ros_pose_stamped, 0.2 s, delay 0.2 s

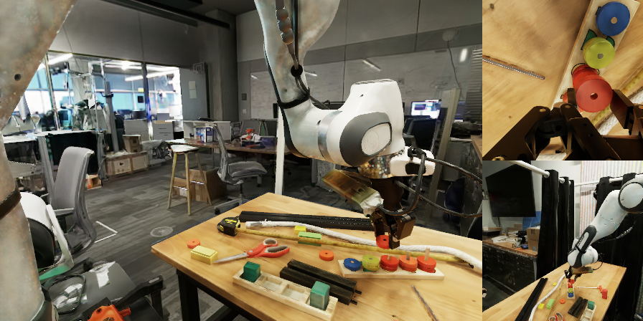R 645 -101 93, 24 -4 -97, 47 88 8, 36. Camera 58 -301 387, 64 74 -20, 76 -65 -2
pose: {position: {x: 0.6446, y: -0.1009, z: 0.0928}, orientation: {x: 0.243, y: 0.962, z: 0.008, w: 0.125}}
gripper: {position: 0.0357}

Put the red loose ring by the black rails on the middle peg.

pose: {position: {x: 0.6586, y: -0.1057, z: 0.0720}, orientation: {x: 0.235, y: 0.963, z: 0.015, w: 0.128}}
gripper: {position: 0.0000}
